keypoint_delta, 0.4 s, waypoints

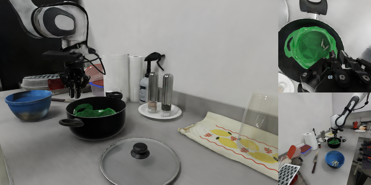R -259 219 671, -5 100 -8, -97 -3 23, 21. Camera 368, 1 29 96, 100 -2 0

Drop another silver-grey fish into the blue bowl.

R549548488489501500498500498
